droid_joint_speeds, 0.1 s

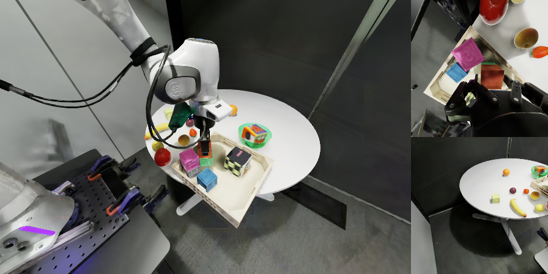R joints -16 19 -5 -134 3 153 26, 482 -193 93, 0 0 -100, 76 65 0, 75. Camera 204 -440 468, 57 50 -65, 64 -76 -2

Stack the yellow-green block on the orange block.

[0.00, -0.04, 0.00, 0.00, 0.00, -0.05, 0.00, 0.09]
